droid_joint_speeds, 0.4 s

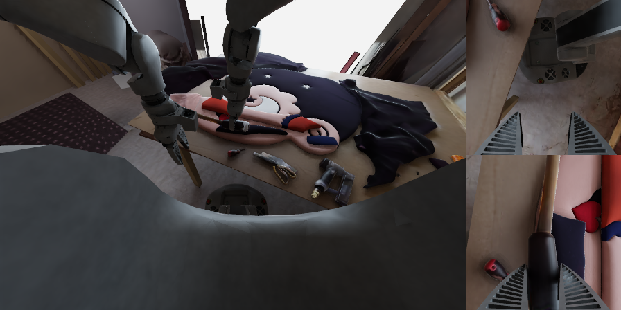R joints 31 -9 -121 -91 110 -58 -7, 274 21 130, 25 4 -97, 92 -32 22, 45. L joints -52 59 145 -141 -47 55 -41, 100 228 124, 0 0 -100, -100 9 0, 73. Base. Head 0 54. Camera -227 27 557, 60 0 -80, 0 -100 0

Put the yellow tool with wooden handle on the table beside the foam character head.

[-0.03, 0.36, 0.02, 0.31, 0.00, -0.01, 0.12, 1.00, 0.00, 0.00, 0.00, 0.00, 0.00, 0.00, 0.00, 0.38, 0.000, 0.000, 0.000, 0.00, 0.00]
